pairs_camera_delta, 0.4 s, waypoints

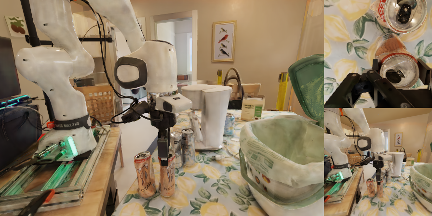R 11 158 506, 5 96 26, 9 -27 96, 60. Camera 426, -5 -96 -27

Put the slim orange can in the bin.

position x=-1 y=-60 z=-18 rotation rx=+0.2 ry=+0.1 rz=+0.7 grip=-1
